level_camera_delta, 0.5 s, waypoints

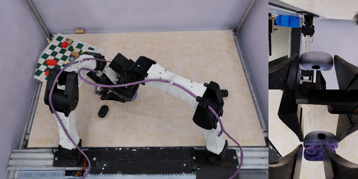R -62 801 397, -38 91 13, 41 4 91, 36. L -70 835 417, 70 57 -42, 45 10 89, 65. Camera 960, -3 88 47, 100 4 0

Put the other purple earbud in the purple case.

R525454492501502506499 L500500500500500500459
